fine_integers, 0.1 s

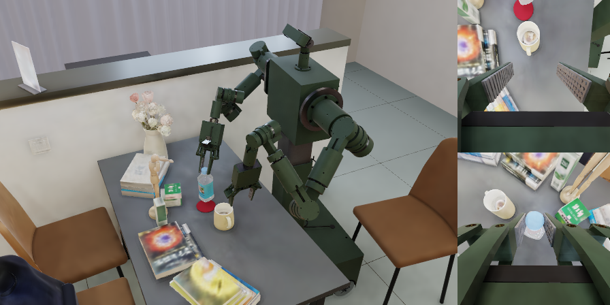R 458 33 186, 34 37 -87, 70 -71 -3, 30. L 399 313 219, 2 -26 -97, -100 -7 0, 76. Camera 872 1471 1302, -28 -78 -56, -94 34 0
45821,3313,18631,-26312,-10681,-6816,2994,39949,31281,21949,21599,-20029,2850,7568

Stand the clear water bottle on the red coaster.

46602,5640,18535,-26376,-10829,-6929,2312,39957,31280,21952,21612,-20020,2855,7624
